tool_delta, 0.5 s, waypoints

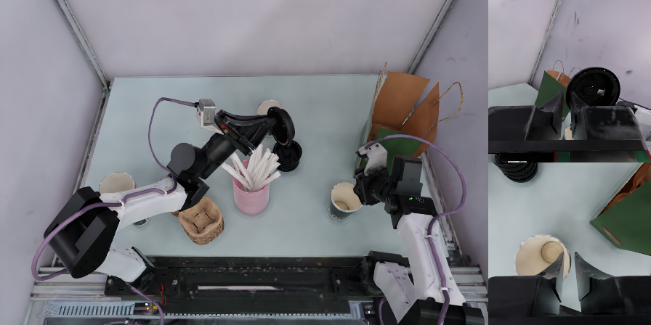R 300 841 406, -26 68 68, 92 -3 38, 17. L 38 589 455, 72 -46 52, 33 -43 -84, 11. Camera 957, -2 86 50, 100 3 0

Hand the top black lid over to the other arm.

R566489462508505517501 L500500500500500500497
